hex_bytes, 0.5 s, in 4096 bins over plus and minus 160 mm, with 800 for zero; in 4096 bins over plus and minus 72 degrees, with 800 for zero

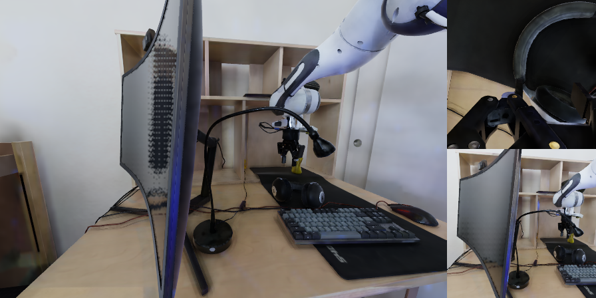R 315 184 683, 0 100 0, 39 0 -92, 57. Camera 342, 0 17 99, 100 0 0

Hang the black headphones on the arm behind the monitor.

84C6D4C4B8007FF85B585
